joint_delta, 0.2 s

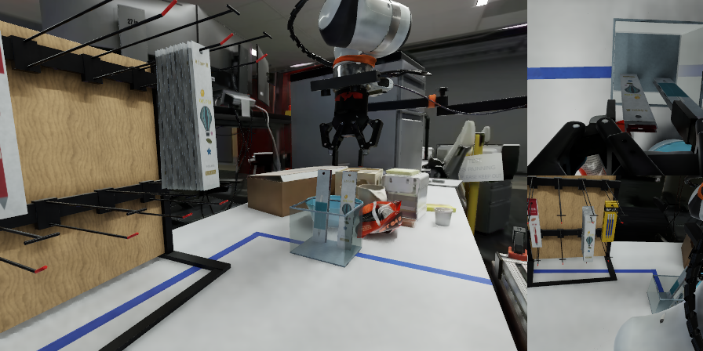R joints -17 -8 -18 -143 7 129 52, 363 -225 209, -1 18 -98, 100 -3 -2, 53. Camera 191 398 267, 54 -83 -13, -84 -54 -2

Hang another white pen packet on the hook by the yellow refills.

R499493500491511508505501
